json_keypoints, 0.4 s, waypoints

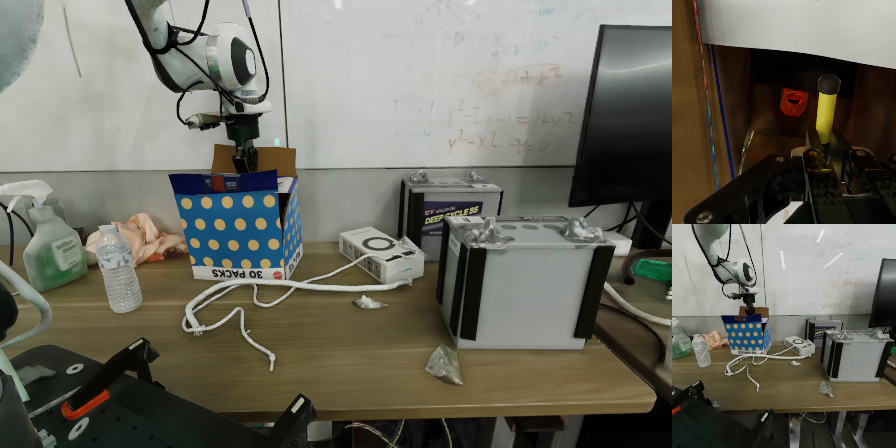R 658 312 224, 1 -2 -100, 92 40 0, 13. Camera -3 -250 425, 84 42 -34, 44 -90 -1
{"arm": {"points": [655.8, 315.2, 344.1, 642.2, 305.8, 224.1, 672.9, 319.2, 224.2]}}

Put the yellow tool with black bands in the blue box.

{"arm": {"points": [664.2, 324.4, 266.7, 650.0, 332.6, 147.4, 668.6, 339.9, 147.3]}}
